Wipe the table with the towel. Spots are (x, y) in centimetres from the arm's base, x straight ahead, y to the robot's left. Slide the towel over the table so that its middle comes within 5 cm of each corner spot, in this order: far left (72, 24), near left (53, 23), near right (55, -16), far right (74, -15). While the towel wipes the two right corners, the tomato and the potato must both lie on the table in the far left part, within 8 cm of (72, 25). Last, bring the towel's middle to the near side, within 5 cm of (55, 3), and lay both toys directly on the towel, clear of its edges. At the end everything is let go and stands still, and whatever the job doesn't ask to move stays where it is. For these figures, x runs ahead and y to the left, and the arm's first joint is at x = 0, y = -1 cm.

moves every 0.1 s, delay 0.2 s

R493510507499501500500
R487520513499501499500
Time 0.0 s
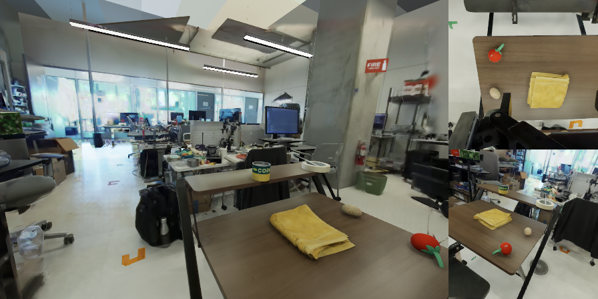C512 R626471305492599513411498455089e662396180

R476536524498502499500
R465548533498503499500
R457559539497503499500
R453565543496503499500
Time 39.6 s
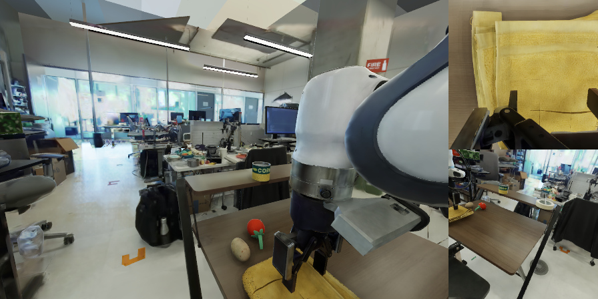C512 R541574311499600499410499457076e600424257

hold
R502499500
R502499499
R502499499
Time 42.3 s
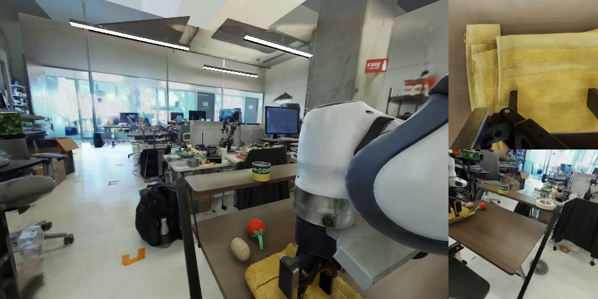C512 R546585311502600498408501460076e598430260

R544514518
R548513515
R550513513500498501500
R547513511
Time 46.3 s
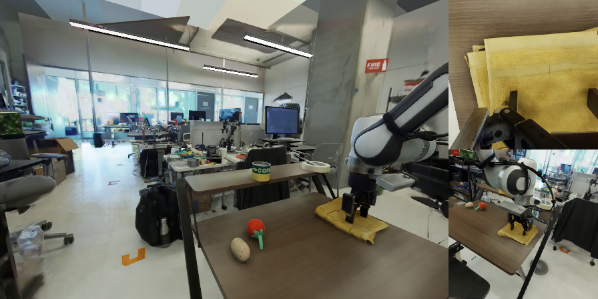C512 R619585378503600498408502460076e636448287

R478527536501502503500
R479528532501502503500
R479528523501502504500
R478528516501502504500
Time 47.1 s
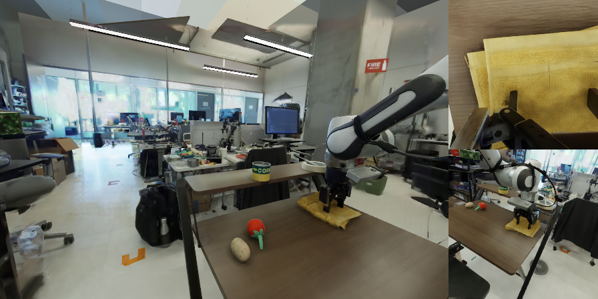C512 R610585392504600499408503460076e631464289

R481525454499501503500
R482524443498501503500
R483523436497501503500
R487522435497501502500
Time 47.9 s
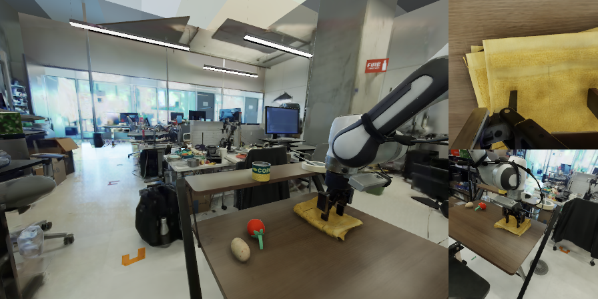C512 R600585378501600502408502461076e627449286

R491517431497501501500
R493517436
R493516435
R493516434
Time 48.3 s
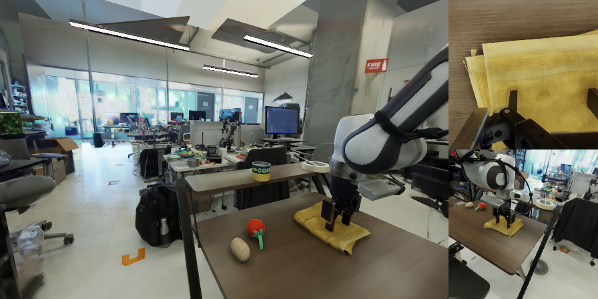C512 R596585364501600501408501461076e625441282

R494515439
R494515437
R493515436
R494515441
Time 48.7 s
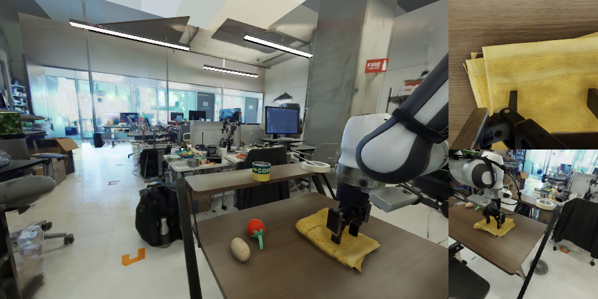C512 R592585351501600501408501461076e622435278

R494514441
R493513441
R495513447
R497513454
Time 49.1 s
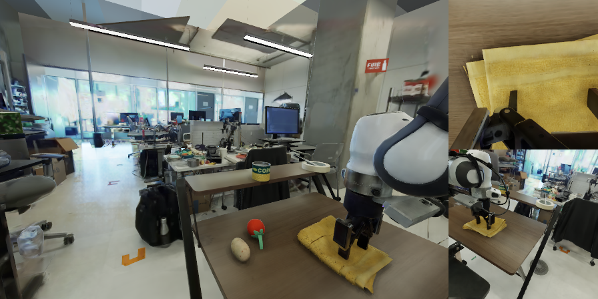C512 R588585339500600501408501461076e619430275

R500501466
R503490476
R499470486
R494451495
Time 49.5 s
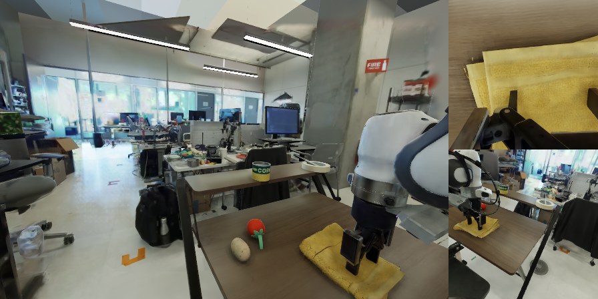C512 R586585329501600500408501460076e617426271

R480439506
R467435513
R472452508
R480474504
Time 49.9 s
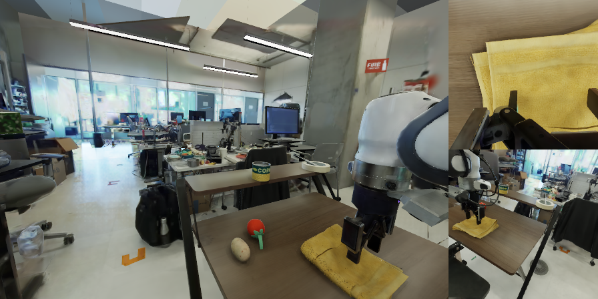C512 R584575329502600500408501460076e618421267

R490495499
R496506499
R500500500500500500500
R500500500
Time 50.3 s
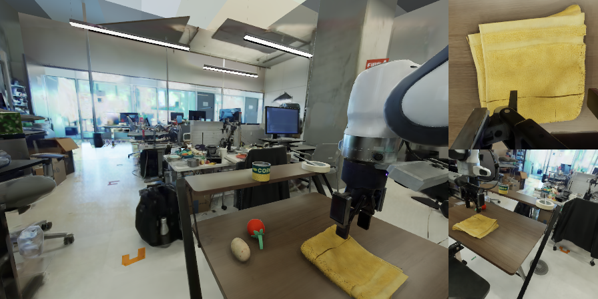C512 R578565331502600500408502460076e619415262

hold
hold
hold
hold
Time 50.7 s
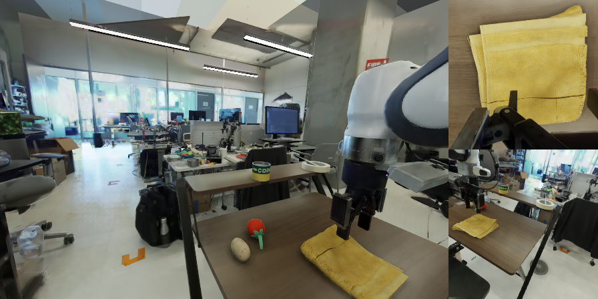C512 R578565331502600500408502460076e618415262

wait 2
R485499501500499501500
R472499503500497501500
R450499506499496501500
R434501508499496501500
R420504511499496501500
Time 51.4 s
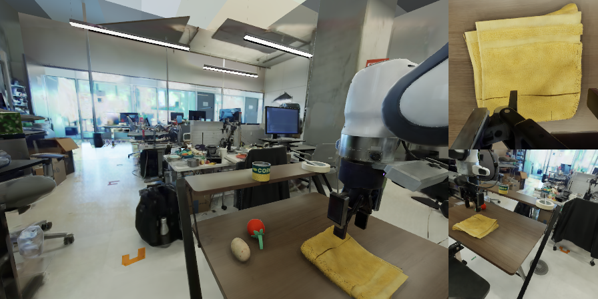C512 R575564331502600501409502458076e617416261

R413508513499496501500
R411511515498496501500
R411513518498496501500
R412515519498497501500
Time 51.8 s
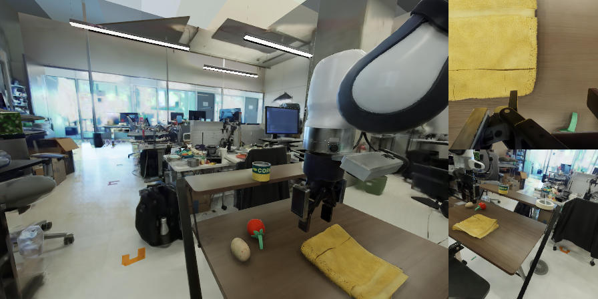C512 R553561332501600501412502453076e609420261

R414516520499497501500
R426524519499497501500
R438532518499497501500
R459537516
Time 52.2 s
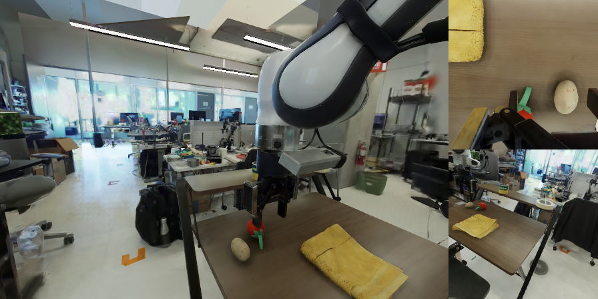C512 R528561335501600500414501449076e600432263

R475538515499499501500
R487529513
R494519511
R496511509
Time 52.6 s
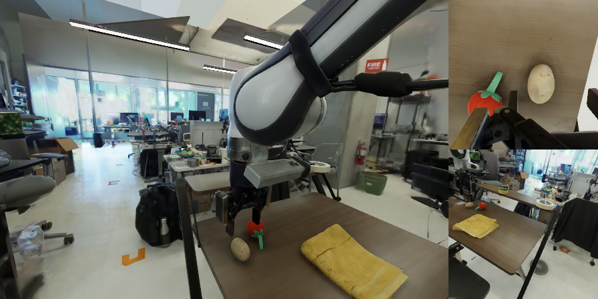C512 R516568337501600500416501446076e593445265

R498506507
R499505506
R500506505
R500507504
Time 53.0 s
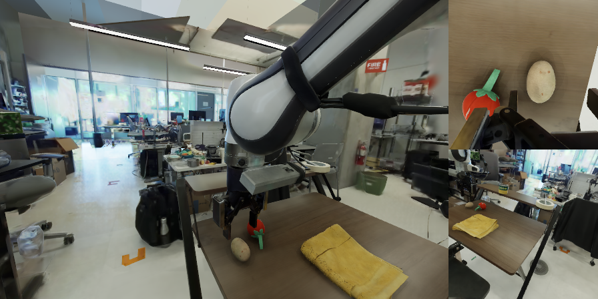C512 R515570338501600500416501446076e592449266

R500506503
R500504502
hold
hold
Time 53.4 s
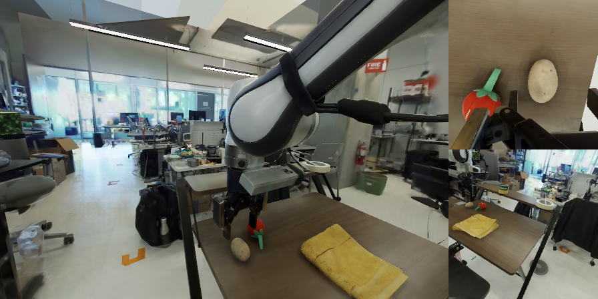C512 R515572339500600499415500447076e592450266

hold
hold
hold
R502499500
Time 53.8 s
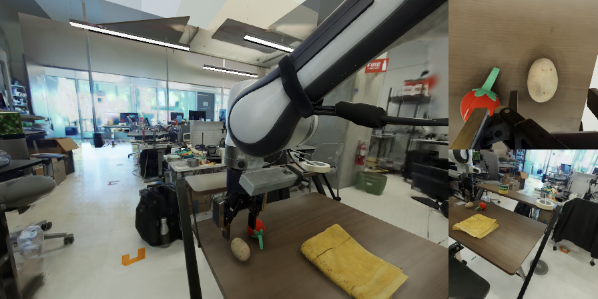C512 R515572339500600499415499447076e592451267

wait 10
R502509500500501500500
R502519500500502500500
R502528500500503500500
R501536501500504501500
R498535502501504501500
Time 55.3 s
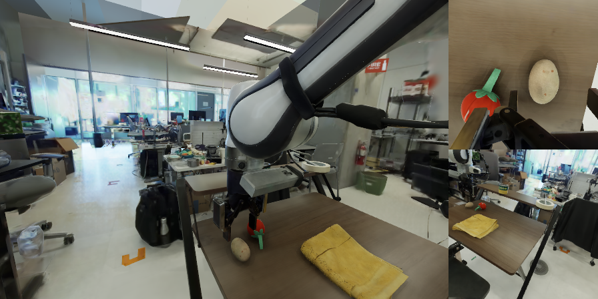C512 R516574339501600499416500446076e592452267

R494532505502505502500
R491524507502504503500
R489518508503504503500
R489512508503504503500
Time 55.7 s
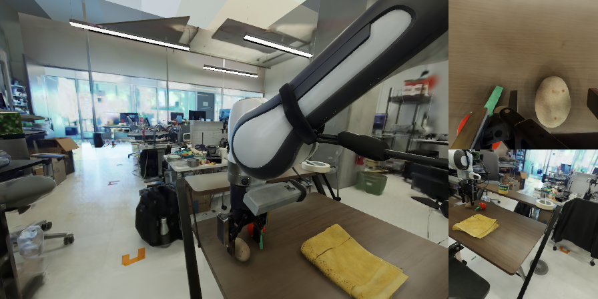C512 R518582337502600497415500447076e592456268

R490508508502504503500
R490507507502503502460
R491507507502503502460
R492507506502503502460
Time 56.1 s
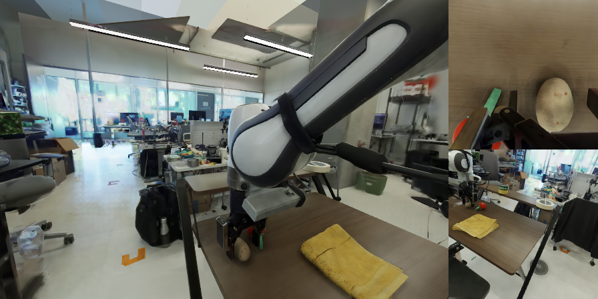C512 R518584338502600497415500448075e592458268

R493507505502503502460
R494506503501502502460
R496503501501501501460
R497501500500500501464
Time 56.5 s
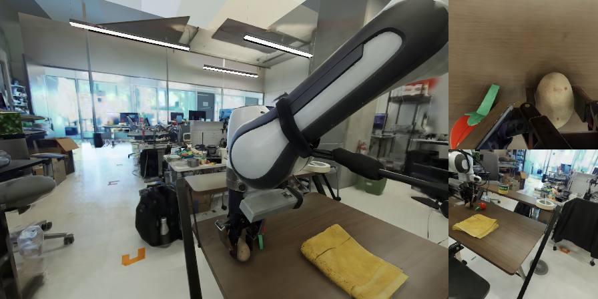C512 R516585339500600499414500449041e591460268

R498499499500500500469
R499498499500500500469
R501499499500500500469
hold
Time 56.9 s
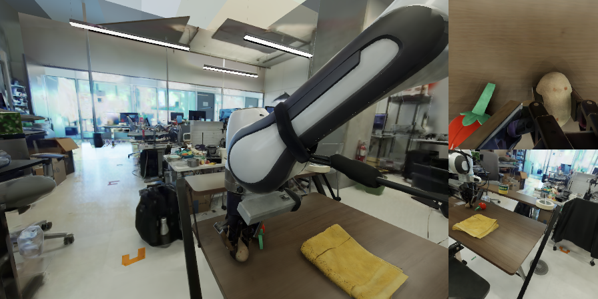C512 R515586339500600500413500450031e591461268

R502499499
R502499499
R502499499
R502499499
R502499499
R501499499
R501499499
R501499499
R501499499
R501499499
R501499499
R501499499
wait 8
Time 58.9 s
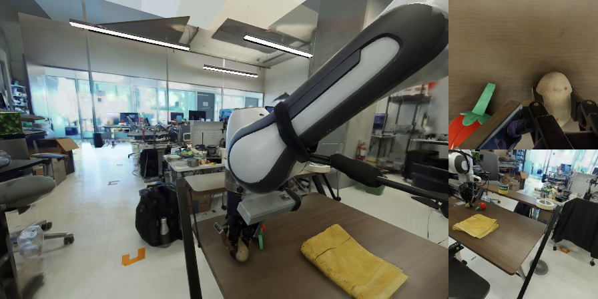C512 R515585339500600500413500450031e591461268

hold
R500489500
R500477500
R503456499
R507440498
R532438493
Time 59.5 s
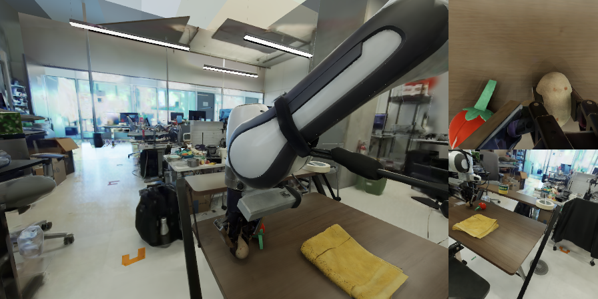C512 R515582340499600500413500450031e592458268

R557442488
R582462483497499498490
R595478481
R601491479
